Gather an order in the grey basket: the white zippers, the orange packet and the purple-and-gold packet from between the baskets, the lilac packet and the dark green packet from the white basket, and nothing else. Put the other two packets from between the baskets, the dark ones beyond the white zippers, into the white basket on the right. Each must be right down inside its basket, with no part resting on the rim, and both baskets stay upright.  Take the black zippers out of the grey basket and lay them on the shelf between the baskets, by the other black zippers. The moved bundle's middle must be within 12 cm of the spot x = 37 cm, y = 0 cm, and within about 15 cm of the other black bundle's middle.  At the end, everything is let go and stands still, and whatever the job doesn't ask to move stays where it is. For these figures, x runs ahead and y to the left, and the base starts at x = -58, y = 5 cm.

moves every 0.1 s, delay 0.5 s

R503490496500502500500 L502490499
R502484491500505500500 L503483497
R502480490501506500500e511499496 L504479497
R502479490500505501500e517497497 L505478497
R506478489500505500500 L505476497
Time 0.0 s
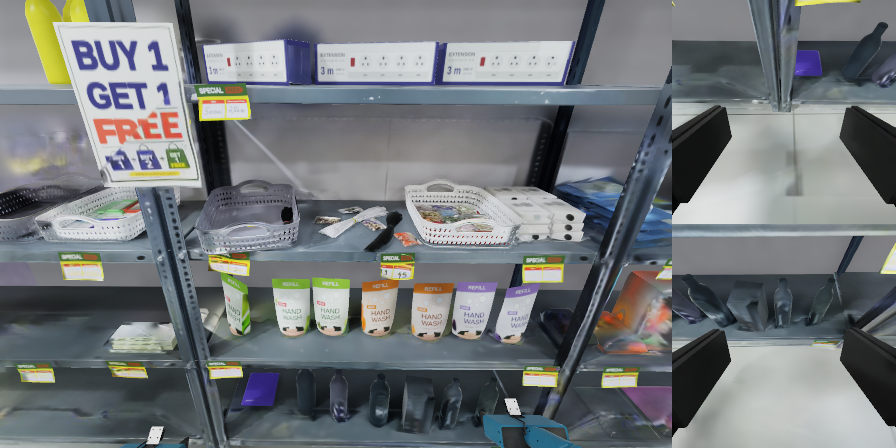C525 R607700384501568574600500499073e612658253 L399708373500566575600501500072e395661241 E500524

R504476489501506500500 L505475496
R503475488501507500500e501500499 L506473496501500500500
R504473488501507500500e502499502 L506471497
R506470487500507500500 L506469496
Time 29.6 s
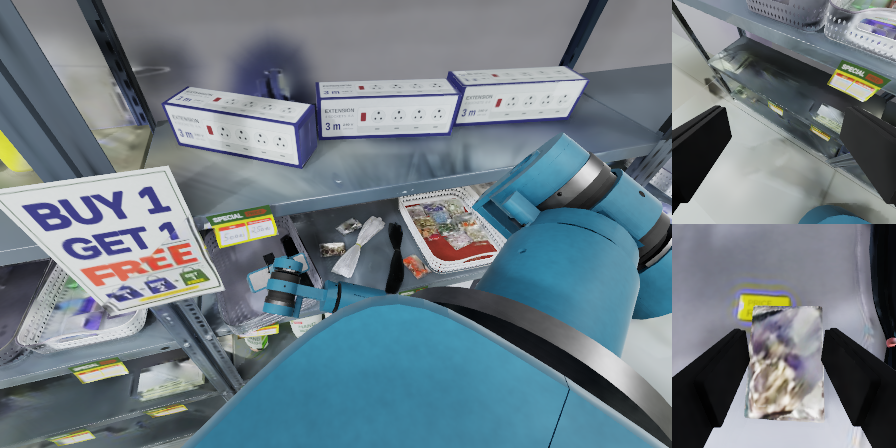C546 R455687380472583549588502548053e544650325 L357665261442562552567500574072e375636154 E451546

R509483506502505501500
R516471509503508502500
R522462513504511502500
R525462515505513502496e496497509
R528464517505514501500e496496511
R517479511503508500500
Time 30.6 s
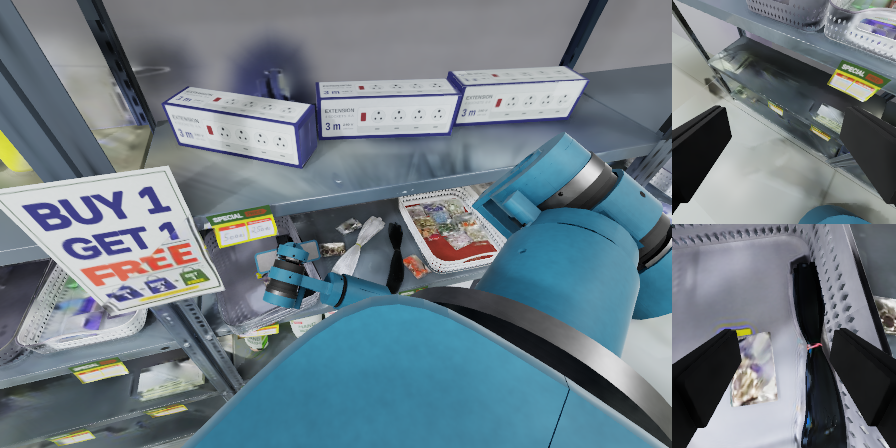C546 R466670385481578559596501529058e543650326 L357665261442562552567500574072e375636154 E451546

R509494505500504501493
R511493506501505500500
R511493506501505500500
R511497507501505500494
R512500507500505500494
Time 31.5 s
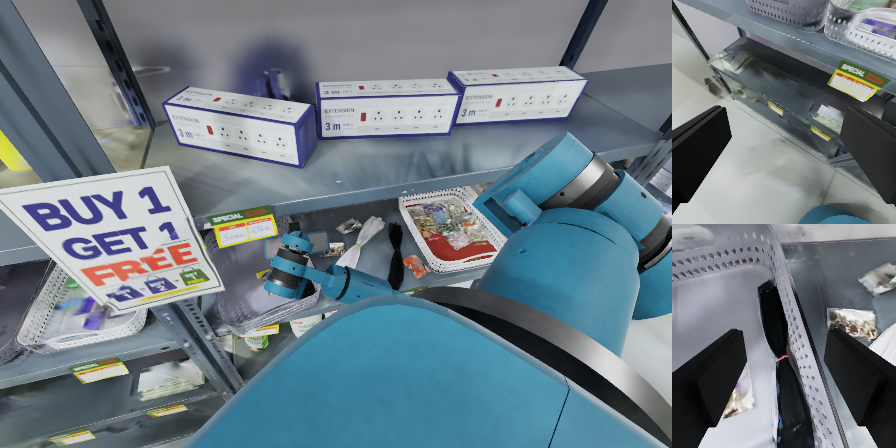C546 R474664390488576563599502516048e542649328 L357665261442562552567500574072e375636154 E451546

R512504506500505500500
R512504506500505500494
R512504507500505500494
R512505506500505500500
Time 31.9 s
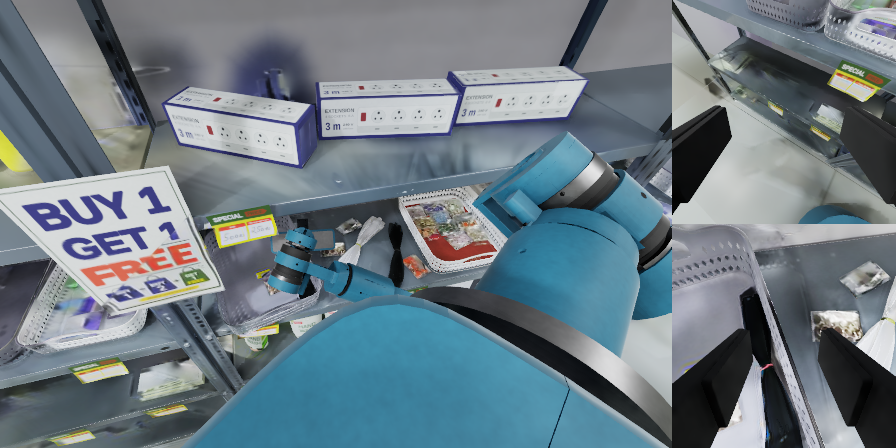C546 R479665393493576564600502509041e544649329 L357665261442562552567500574072e375636154 E451546

R511505506500505500500
R511505506500505500500
R512505506500505500500
R512506506500505500500
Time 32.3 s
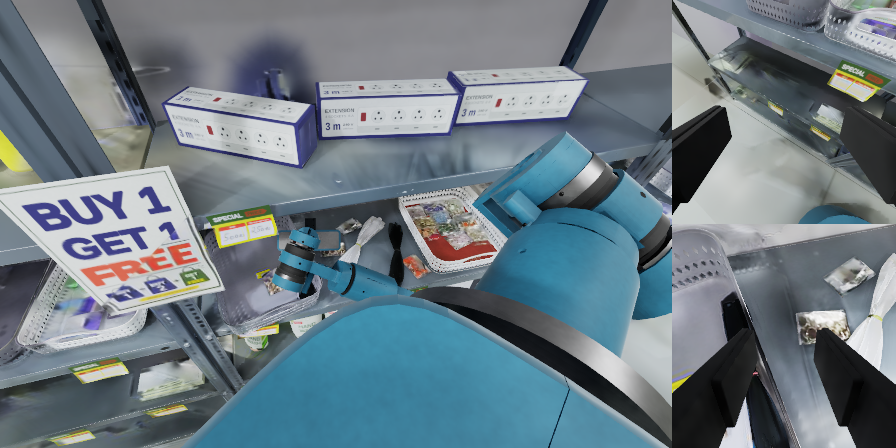C546 R483666395497576565600502502036e545650329 L357665261442562552567500574072e375636154 E451546

R512506506500505500500
R511506506500505499500
R511506506499505500500
R512506506499505500500
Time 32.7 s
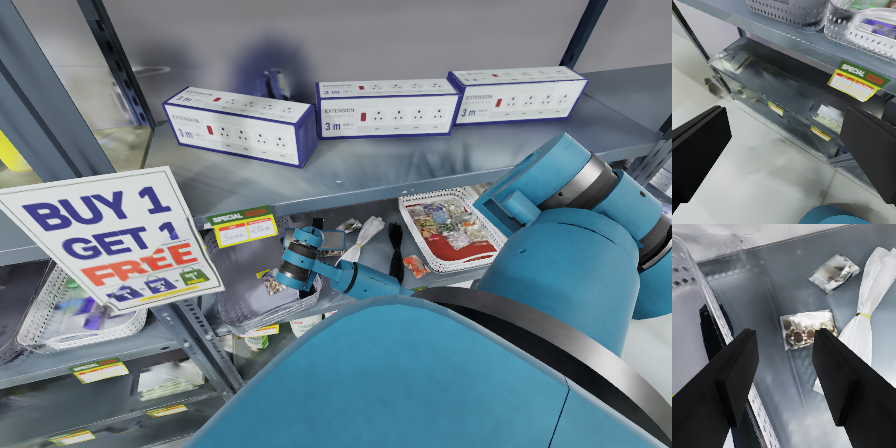C546 R489669398503576565600502493035e547650329 L357665261442562552567500574072e375636154 E451546

R511505506500505500500
R511505506500505500500
R512505506499505500500
R512505507499505500500
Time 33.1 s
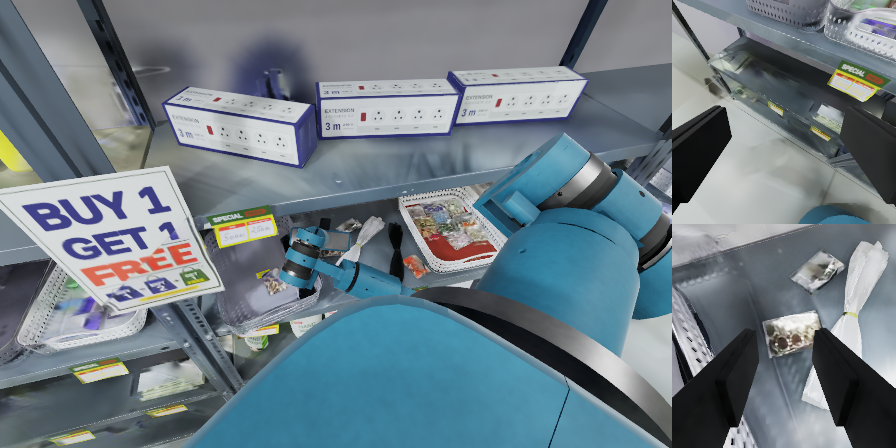C546 R494672401508577564599502486035e549651329 L357665261442562552567500574072e375636154 E451546

R511505507499505500500
R511506506499506500500
R512505506499506500500
R512505506499505500500
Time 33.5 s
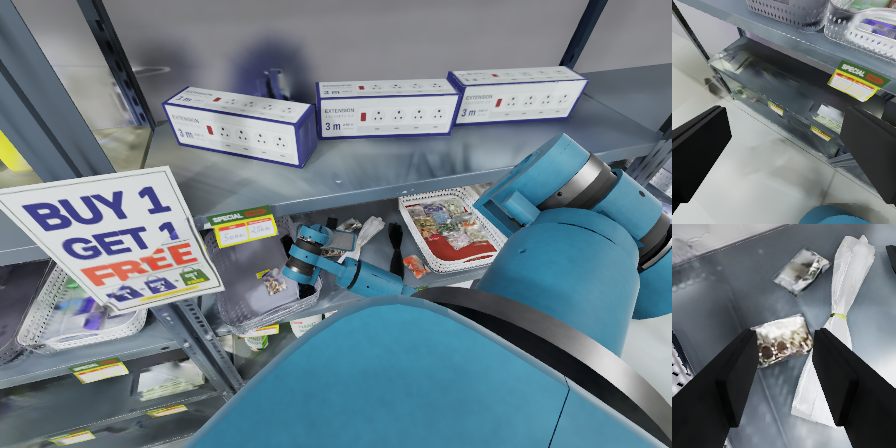C546 R498674403512577563598502479035e549651329 L357665261442562552567500574072e375636154 E451546

R511505506499505501500
R510505506498505501500
R510504506498504500500
R509503505499504500500
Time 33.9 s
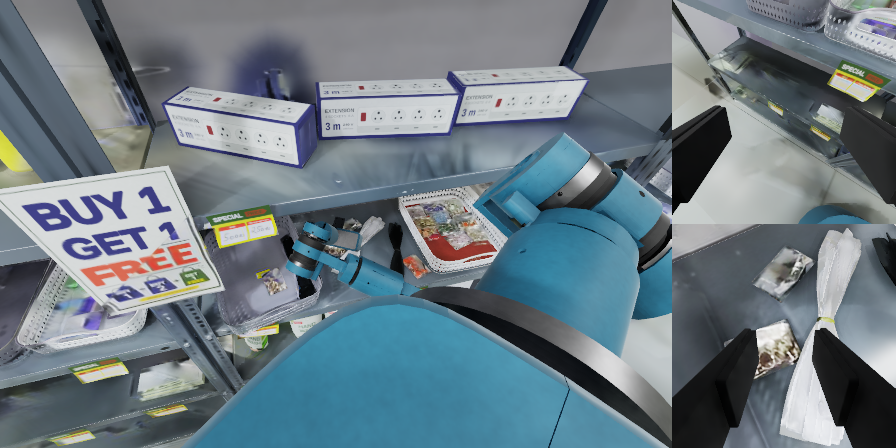C546 R504677406518578560595501470035e550651330 L357665261442562552567500574072e375636154 E451546

R508503504499504501500
R507503504499503501500
R506502504500503500500
R505502503500503500500
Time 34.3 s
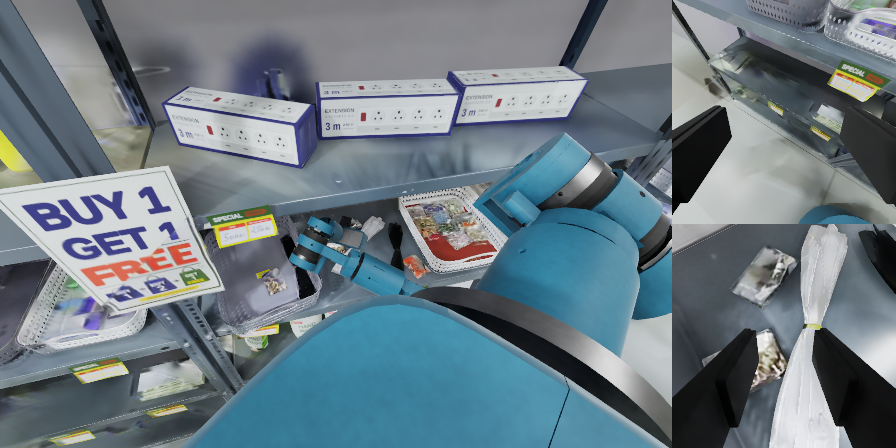C546 R508679408521579557593501464035e551651331 L357665261442562552567500574072e375636154 E451546

R505502503499502500500
R505502503499502500500
R504501503499502500500
R504501502499502501500
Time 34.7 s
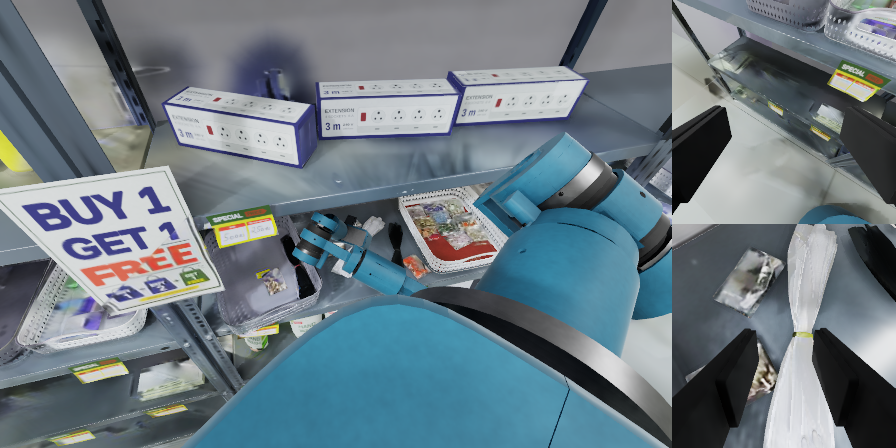C546 R511680409523580555591501459035e551651332 L357665261442562552567500574072e375636154 E451546

R503501502
R503501502500501500500
R503501502500502500500
R503501502
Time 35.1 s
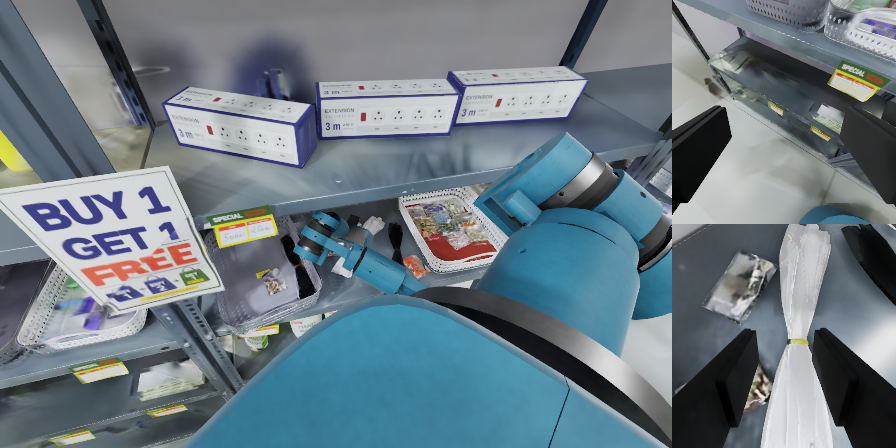C546 R513681411525581553590501456035e551650333 L357665261442562552567500574072e375636154 E451546

R502500501
R502500501500501500500
R502501501
R502501501499501500500
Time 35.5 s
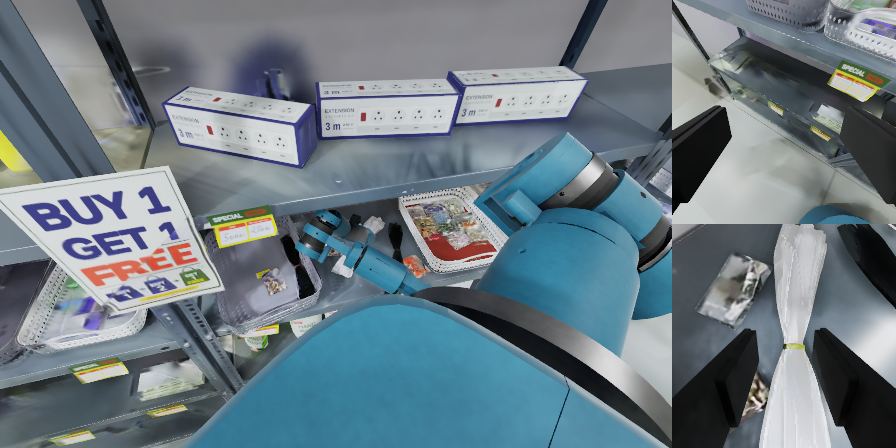C546 R515682411526581552589501454035e551650333 L357665261442562552567500574072e375636154 E451546

R502500501
R502500502
R502500501500501500500
R502500501
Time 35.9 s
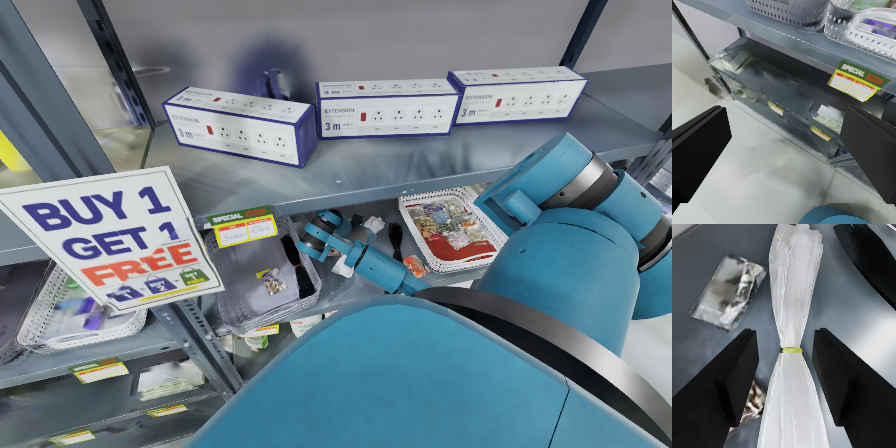C546 R516682412526582552588502453035e551650333 L357665261442562552567500574072e375636154 E451546

R501501501500501501500
R502501501
R502500501500501500500
hold
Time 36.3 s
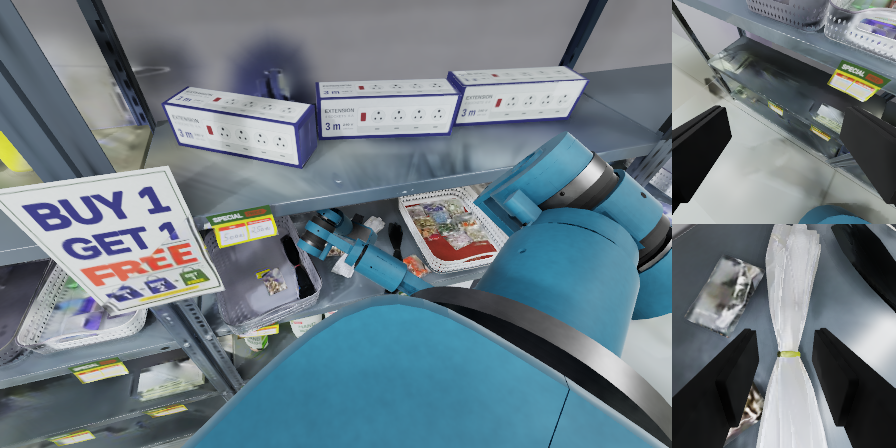C546 R516682412527582551588501452035e551650334 L357665261442562552567500574072e375636154 E451546

hold
hold
hold
R500503500498499500500
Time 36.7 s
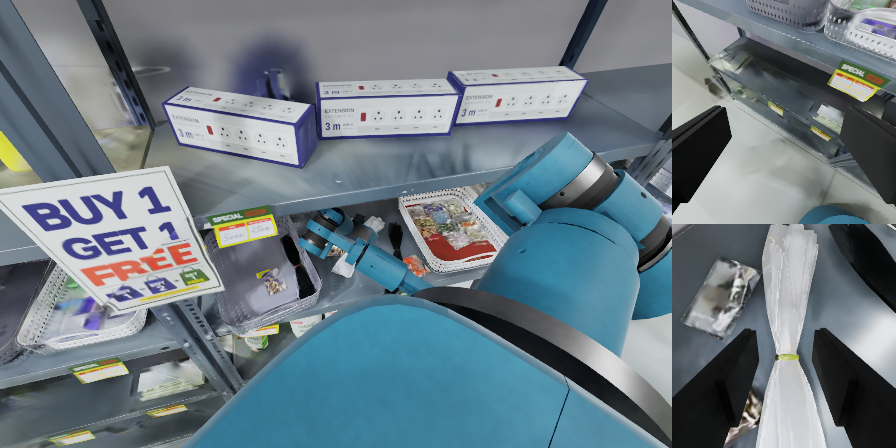C546 R517683413527582550587502450035e551650334 L357665261442562552567500574072e375636154 E451546

R500506499497498499500
R501506499
R501505499
R501504500
R500504500
R500505500
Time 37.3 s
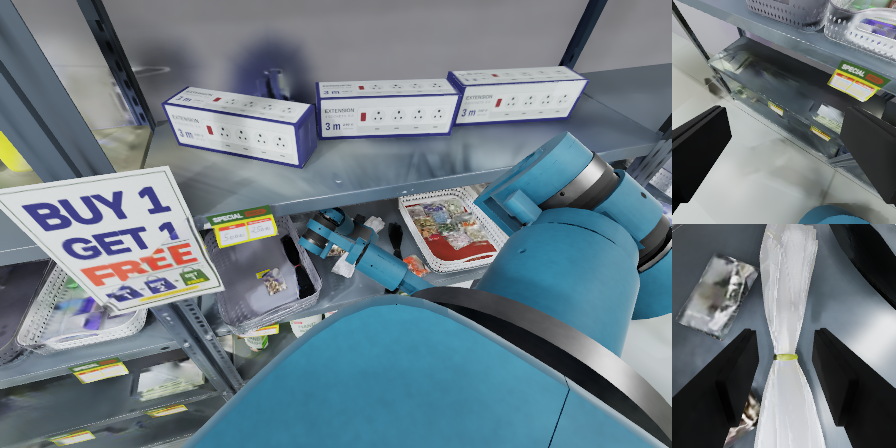C546 R517684412527583548587500451035e552650334 L357665261442562552567500574072e375636154 E451546

R500505500
R500505500
R500505500
R501505500
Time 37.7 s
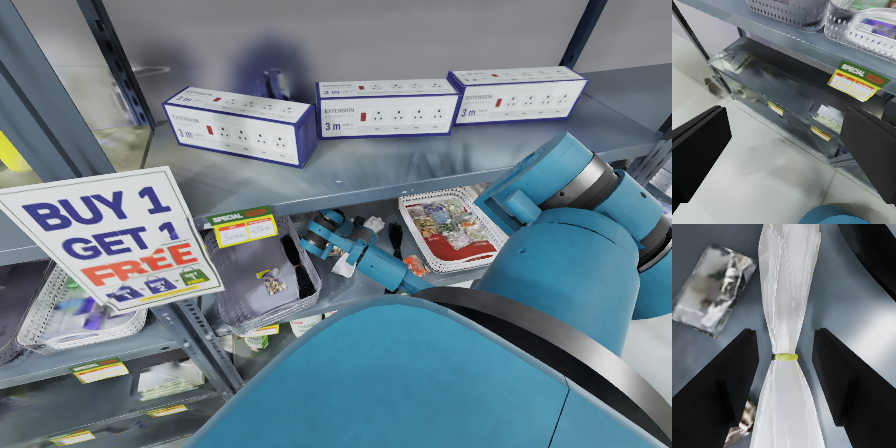C546 R517686412527583549587500452035e552650334 L357665261442562552567500574072e375636154 E451546

R501505500
R500504499
R500503499
R500503500
